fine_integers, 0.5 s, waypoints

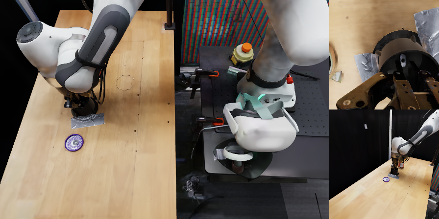R 665 108 46, -1 0 -100, 1 100 0, 17. Camera 320 480 745, 3 -46 -89, -100 -7 0
66516,10791,4565,-120,-31357,41,1726

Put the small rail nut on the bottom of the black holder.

66456,10807,16279,-106,-31387,13,5792
